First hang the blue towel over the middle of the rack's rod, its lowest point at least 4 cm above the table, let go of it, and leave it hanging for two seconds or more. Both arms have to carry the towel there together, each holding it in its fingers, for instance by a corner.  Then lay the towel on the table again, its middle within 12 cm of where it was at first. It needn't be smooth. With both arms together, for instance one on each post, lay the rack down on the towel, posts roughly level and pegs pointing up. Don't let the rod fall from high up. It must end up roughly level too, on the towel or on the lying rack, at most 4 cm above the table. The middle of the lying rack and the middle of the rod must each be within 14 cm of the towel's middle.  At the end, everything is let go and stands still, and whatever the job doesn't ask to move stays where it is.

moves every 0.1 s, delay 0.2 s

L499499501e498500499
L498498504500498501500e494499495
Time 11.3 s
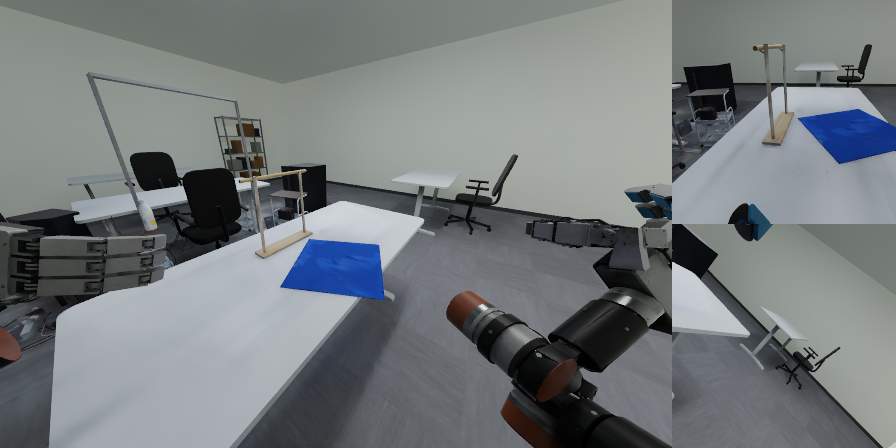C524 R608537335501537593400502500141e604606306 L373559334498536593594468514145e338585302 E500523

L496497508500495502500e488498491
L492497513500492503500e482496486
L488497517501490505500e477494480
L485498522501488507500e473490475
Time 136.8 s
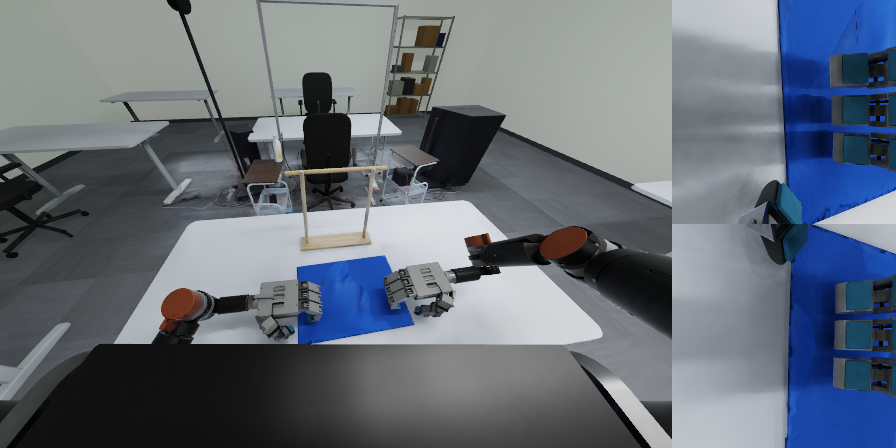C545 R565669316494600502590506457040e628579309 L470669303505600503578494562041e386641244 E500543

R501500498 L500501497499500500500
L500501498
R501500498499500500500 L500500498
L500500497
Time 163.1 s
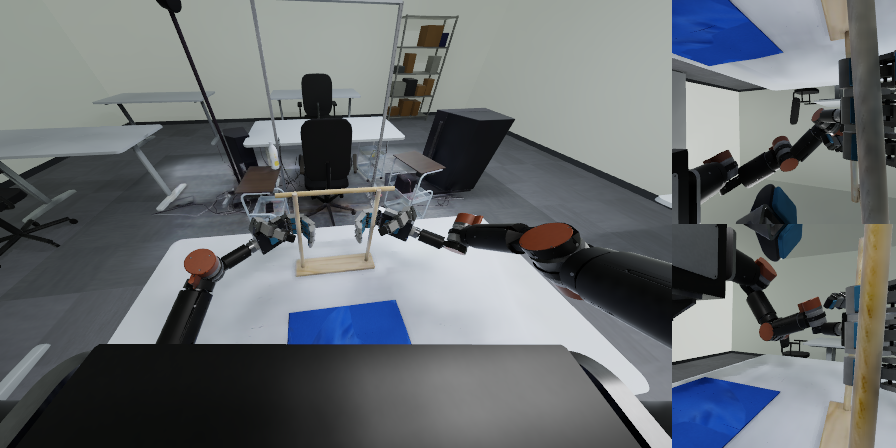C544 R531617362438499422566445448050e616578314 L470617354579500439553550568050e399633265 E500543

L501501498
R500500499500500499486 L501500499500500500486
R500500498500500499486 L501500498500500500486
R500500498 L501500498
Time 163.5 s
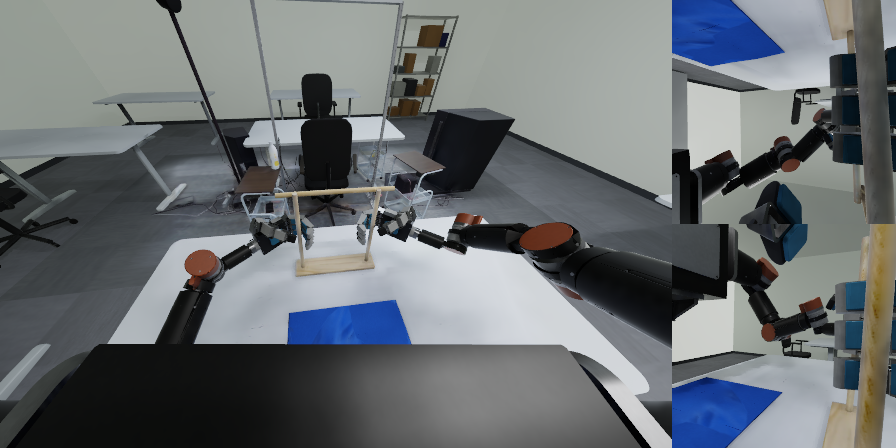C544 R531617361438500421566445449034e616578314 L470617354579500438553550568034e398634265 E500543

R499500498500500500488 L502500498500500500487
R499500498500500500487 L502500498500500500485
R500500498 L501500498
R500500500 L500500500 B500500500
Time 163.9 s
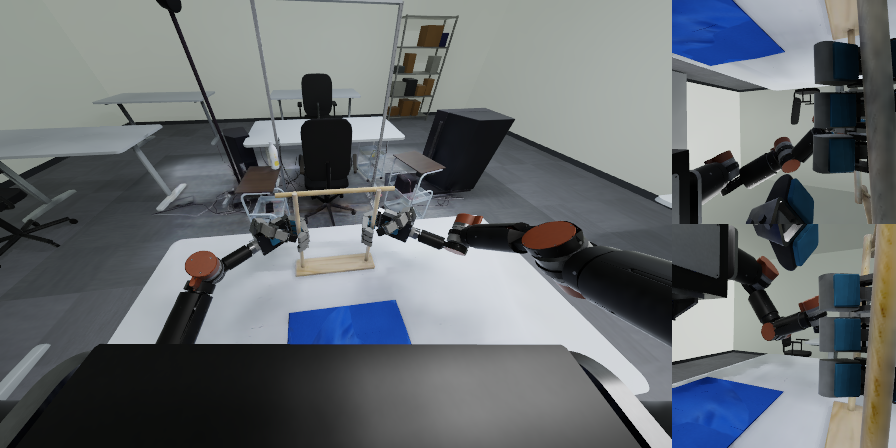C544 R531617360438500421566445449012e617577314 L471617353579500439553550568011e398634264 E500543

R500500500 L500500500
hold
hold
hold
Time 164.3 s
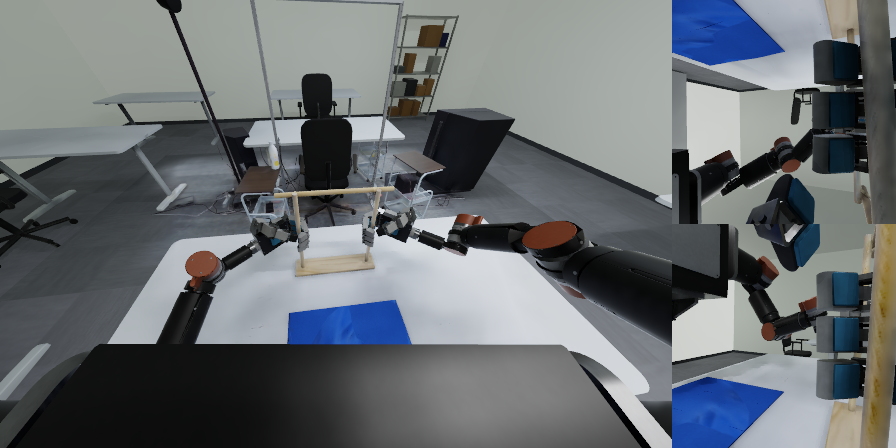C544 R531618360438500421566445449011e617577314 L471617353579500439553550568011e398634264 E500543

hold
R501500495503500500500 L500500494502503500500
R501500490505500501500 L499501488505505501500
R502500488505500502500 L499501487505506501500
R502500488505500501500 L499501487505506501500
R501500493 L499501493503503501500
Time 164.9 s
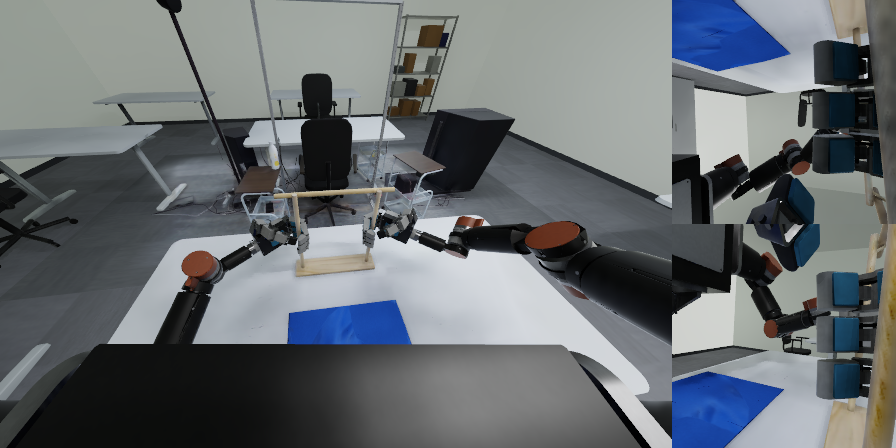C544 R531618357438504421566448446011e619577314 L471617350576504435556548568011e396634265 E500543

R501500493503500501500 L499501492503503501500
R501501489506500501500 L499501488505506501500
R502501488506500501500 L499501487506507501500
R502500490504500501500 L499501490505505501500
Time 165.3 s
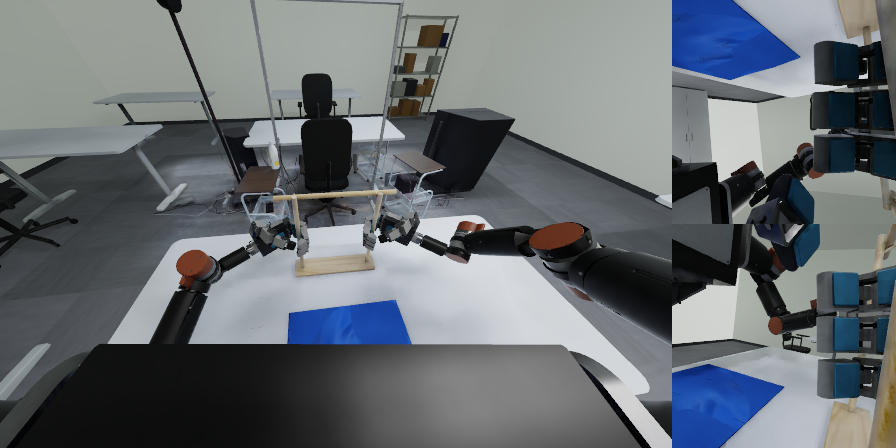C544 R531618353438509422567452442011e621578313 L470618345571510430560544567011e393634265 E500543

R501501490504500501500 L498502490504505501500
R501502488506500501500 L498502488505506502500
R502503487506500501500 L499502487506507502500
R502502490504500501500 L499502490505505502500
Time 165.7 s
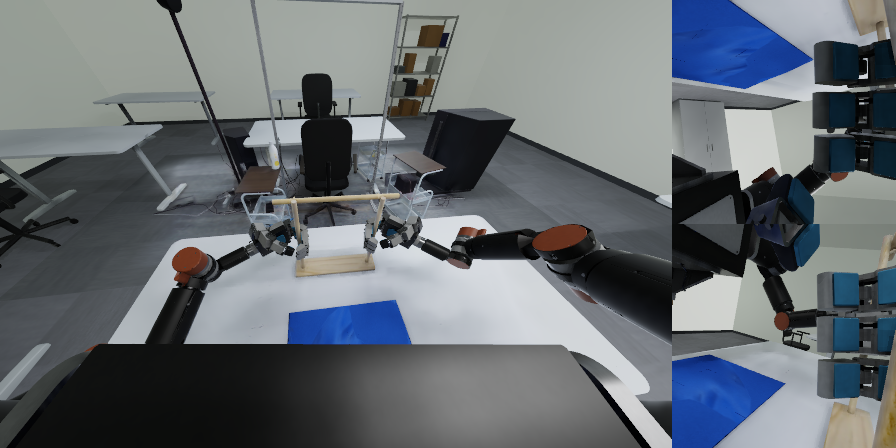C544 R532619348438514423567458439011e624579313 L470619340564517425565540564011e391633267 E500543

R502502491505500500500 L499502491505505502500
R502503488506500500500 L499503488506506503500
R502504487506500501500 L498503487506506503500
R501503491504500501500 L499502491504505502500
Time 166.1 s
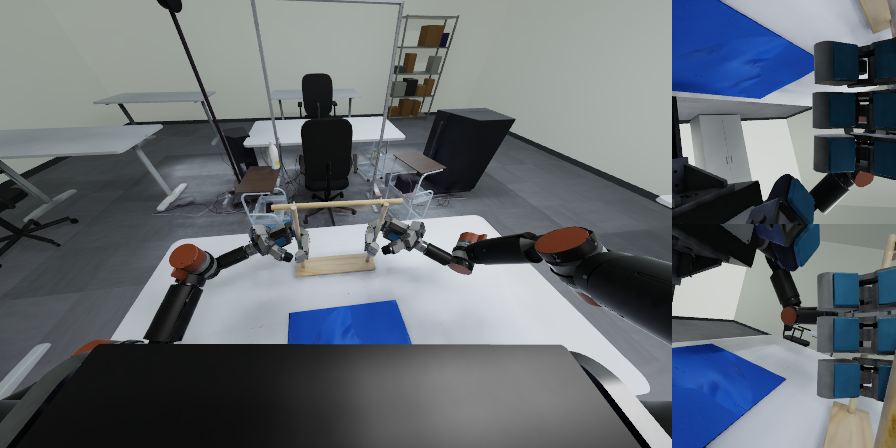C544 R533620343438521424567464435011e626580312 L470620335556525421569537562011e389633269 E500543

R501503491504500501500 L499503492504505502500
R501504488506500501500 L499504489506506503500
R502505487506500501500 L498504487506506503500
R501504491504500501500 L499503491504504502500
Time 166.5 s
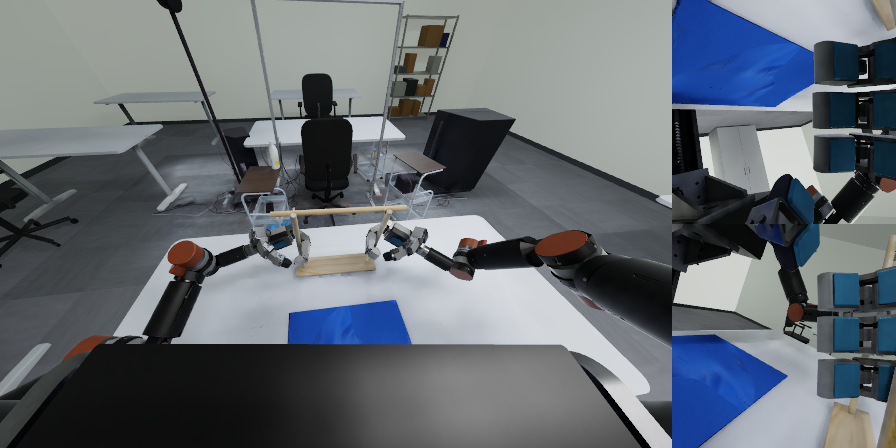C544 R533621339438525426568469433012e627582311 L469621331550532419572536559011e387632271 E500543

R501504491505500501500 L499504492504505503500
R501505489506500501500 L499505489506506504500
R502506488506500501500 L499505488507506504500
R501505491504500500500 L499504492504505502500
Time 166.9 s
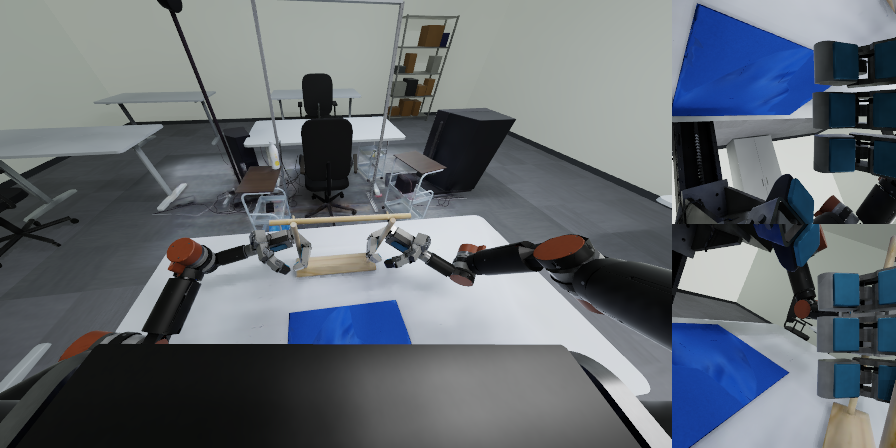C544 R534623334438531428568477430012e627585311 L469623326540542419576534555011e386631273 E500543

R502505491504498499500 L499504493504504503500e493498505
R503506489506496499500 L499505490506505504500e492498504
R503507489507496498500 L498506489506506504500
R503506491505497498500 L499504492504504503500
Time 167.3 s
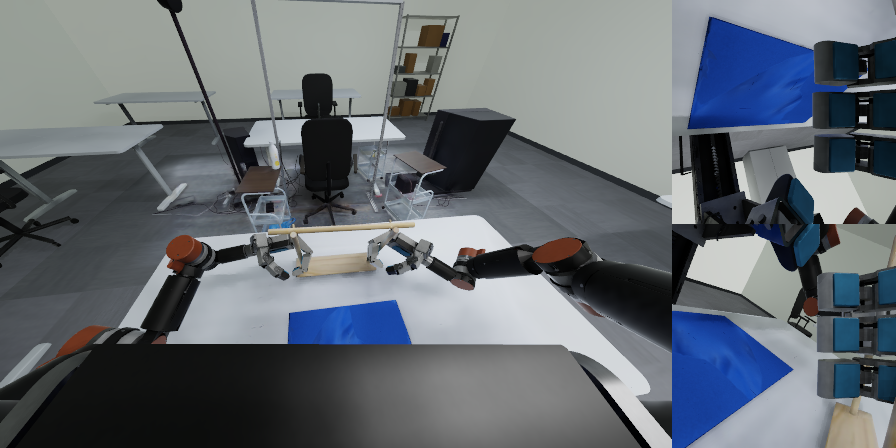C544 R535626329439537430570483430012e627586310 L468626322532550420578534552012e384630275 E500543

R503505492505496498500 L499505492504504504500
R503507490506495497500 L498507490506505505500
R504508490507495497500 L498506490506506505500
R503506492506496498500 L499505493504504503500
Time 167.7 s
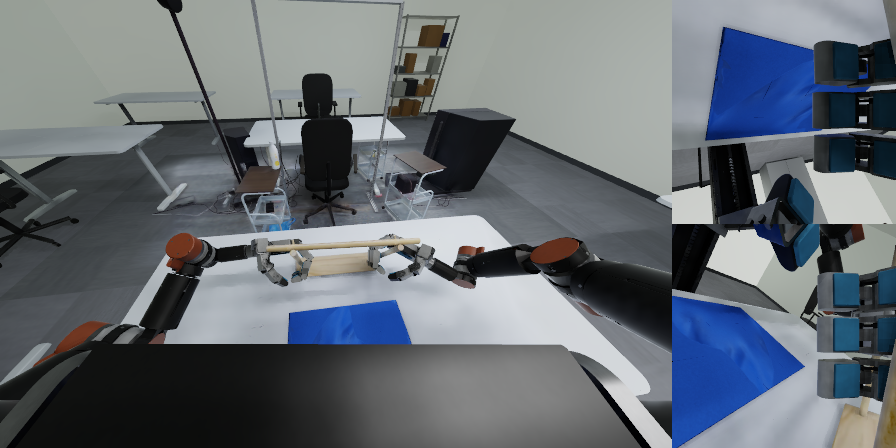C544 R536629325445545430573486433012e626586310 L468628318523558422580535549011e383629276 E500543

R503506492505496498500 L500506493505502502500
R503508491506495497500 L501508490506502502500
R503509490507495496500 L501508489506501502500
R503506493505496497500 L500506492505501502500
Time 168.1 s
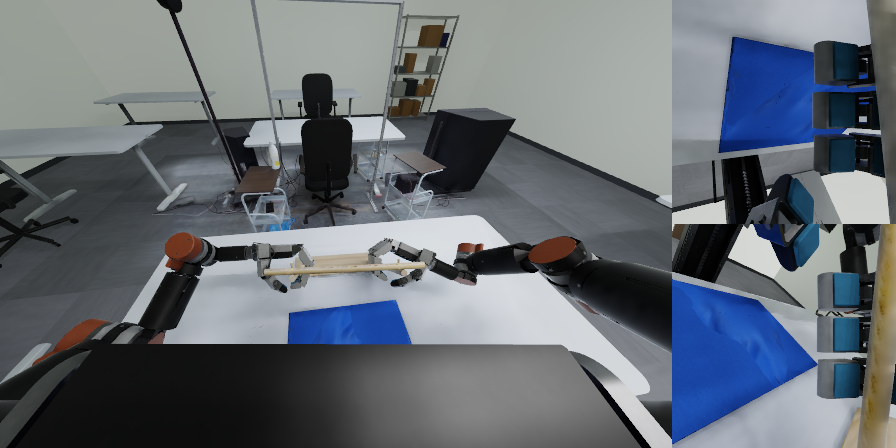C544 R537631322450552431577489437012e625586310 L467630315516564425581535547012e383629277 E500543

R503506493505496497500 L500507492505501501500
R503509492507496497500 L501509491506500501500
R504509491507496496500 L501510490506500501500
R503507493505497497500 L501507492504500500500
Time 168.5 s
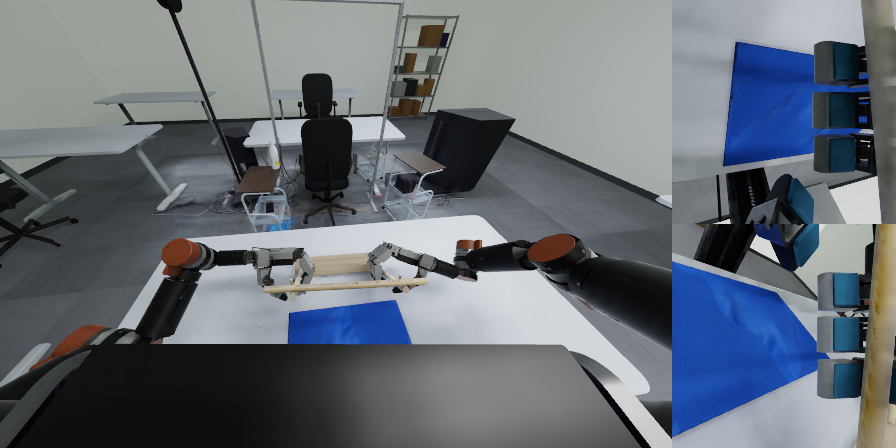C544 R539635318459562434581491441012e624584311 L468634310513572432581532550012e382631273 E500543

R503507494505497497500 L501508493504500500500
R503509493507496496500 L501510492506500501500
R503510492507495496500 L501511490506500501500
R502507494505497497500 L501508493504500501500
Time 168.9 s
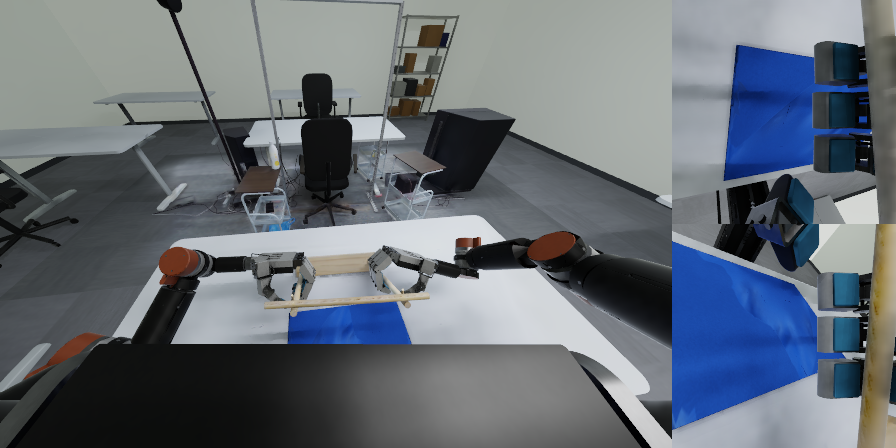C544 R540639315466570438583492445012e623583312 L468638307513577438580529552012e381633269 E500543

R503507494505497497500 L501508493505500501500
R504509493506496496500 L501510492506500501500
R503510493507496495500 L500511491506500501500
R502507495505498497500 L500508494505500500500
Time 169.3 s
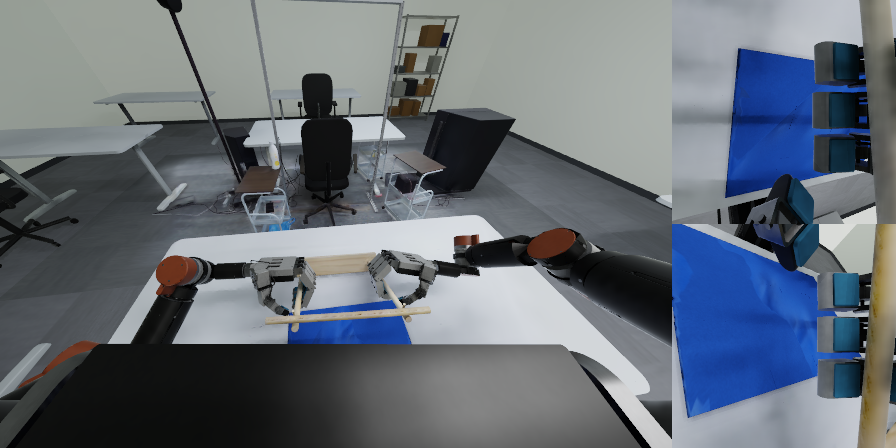C544 R542643312473577443586492449012e622581312 L469641304512582445580525555012e381635265 E500543

R503507495505498497500 L501509494504500500500
R504510494507497495500 L501511493505500501500
R503511494507496495500 L501512492506500501500
R502507496505497497500 L500508494505500500500e493502493
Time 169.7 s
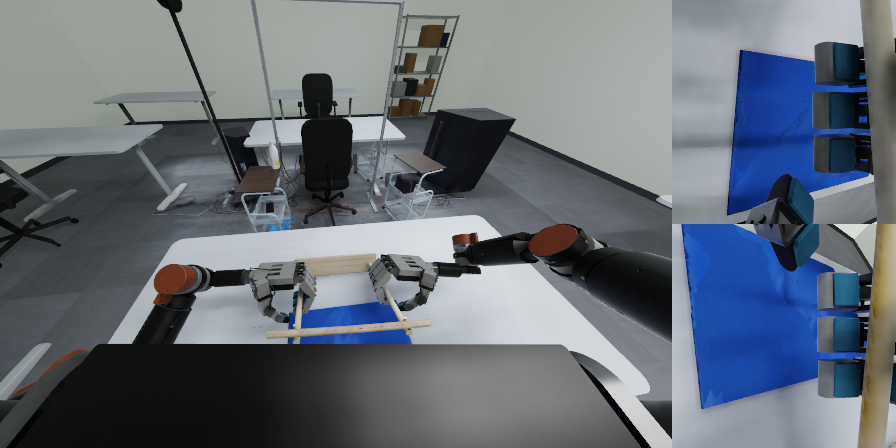C544 R543647309480584449587492452012e621578313 L469646301511587452580521557012e380637260 E500543

R502508496505498496500 L500509495504500501500e493501494
R503510495506498495500 L500512494506500501500
R503510494507497495500 L501512493506500501500
R502508496505498496500 L500509495504500501500
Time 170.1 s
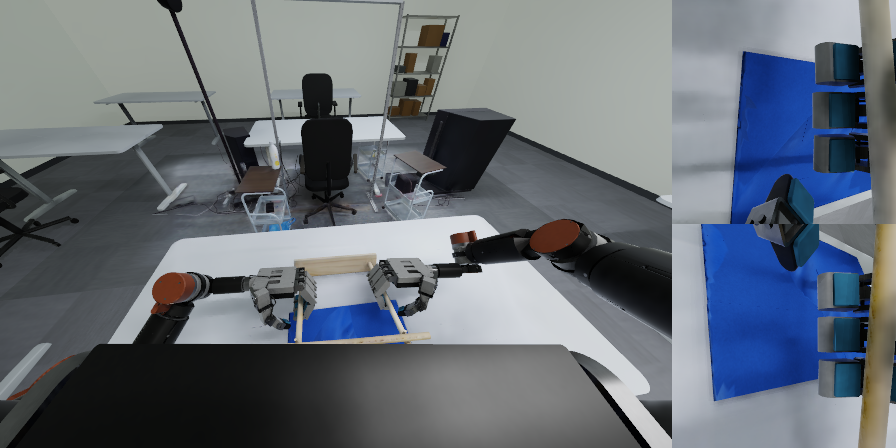C544 R544651308488589457588490454013e620575313 L469650299510591459579517558012e378638257 E500543

R502508497505498497500 L500510495505500501500
R503511496507498496500 L501512495506500501500
R503511495507498496500 L501513494506500500500
R502507496504499497500 L500509495504500500500
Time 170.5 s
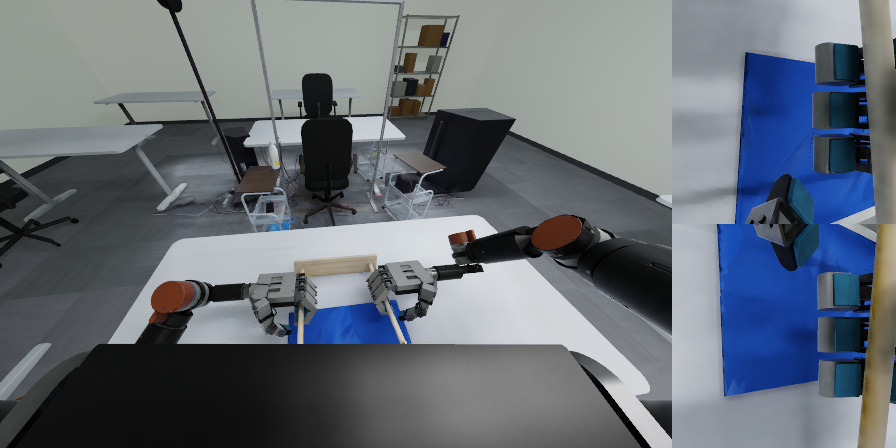C544 R545655306495594465589489456013e620573314 L469655297509594467579513560012e377639252 E500543

R501509497504500499500 L500509496504500501500
R500511497506500501500 L500512497506500501500
R500511496505500501500 L500512495505501501500
R501510496504500500500 L500510496504501501500
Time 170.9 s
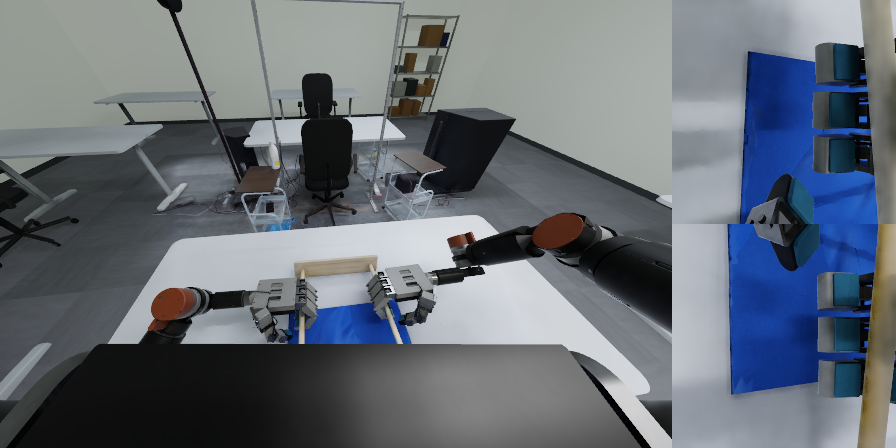C544 R546659305498596472589489456012e619572314 L470659295508596474579509561012e377639249 E500543

R501509497504500500500 L501509497504500500500
R500508498504500500500 L501508497504500500500
R500508498504500501500 L500508497503500501500
R500507498503500501500 L500507498503500501500
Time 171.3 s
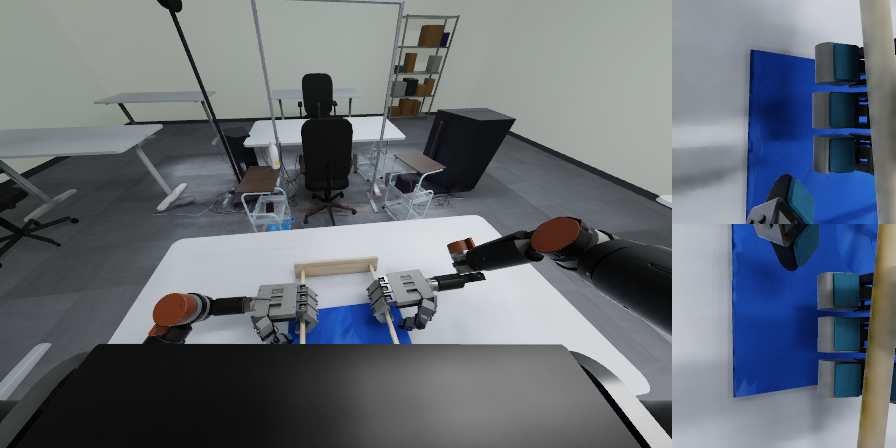C544 R546664303497598481589494456012e620574313 L470664294507598482579505561012e377640246 E500543

R501506498502500500500 L500506498503500500500
R500506498503500500500 L500506498502500500500
R500505499 L500505499502500500500
R500504499501500500500 L500504499
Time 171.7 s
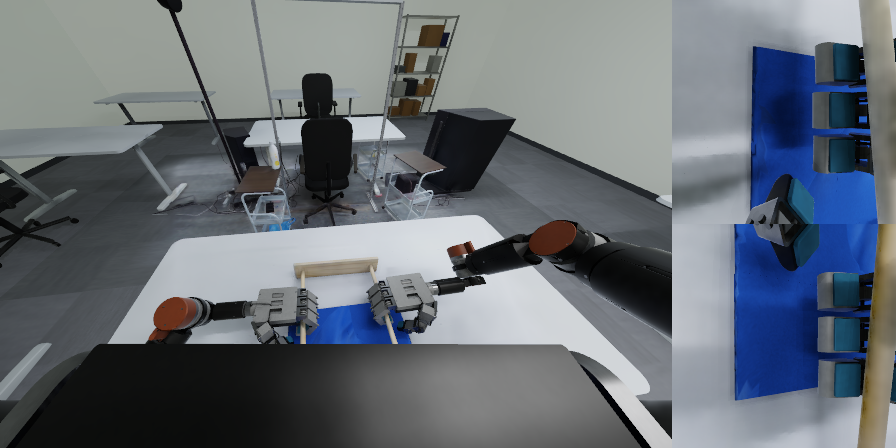C544 R546667303496599486590497456012e620576313 L470666293507599487579503561012e376640244 E500543

R500504499502500500500 L500504499501500500500
R500504499 L500504499502500501500
R500503499502500501500 L500504499
R500503499 L500503499502500500500
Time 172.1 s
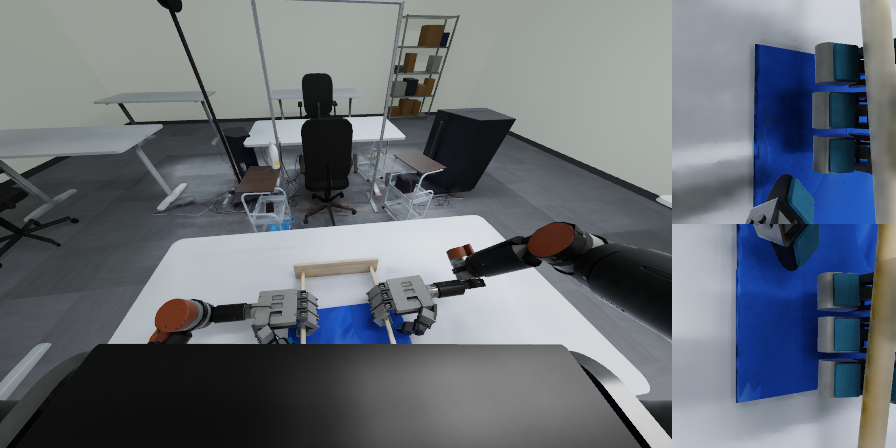C544 R546669302496599488590498456012e620577313 L470668293506599490579501561012e376640243 E500543

R500503499 L500503499
R500503500501500500500 L500503499
R500502500 L500503499501500500500
R500502500501500500500 L500502499
